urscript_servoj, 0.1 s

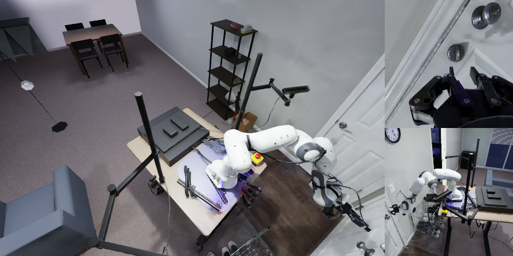R joints 52 66 -21 -84 -122 132 132, 355 -732 40, -6 -99 -15, 82 4 -57, 39. Camera -542 -226 1141, 47 49 -73, 73 -68 0
servoj([0.9087, 1.1510, -0.3676, -1.4683, -2.1255, 2.3115, 2.3018])
rq_move(141)

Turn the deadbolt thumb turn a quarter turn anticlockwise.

servoj([0.9151, 1.1663, -0.3670, -1.4455, -2.1006, 2.2866, 2.2921])
rq_move(140)
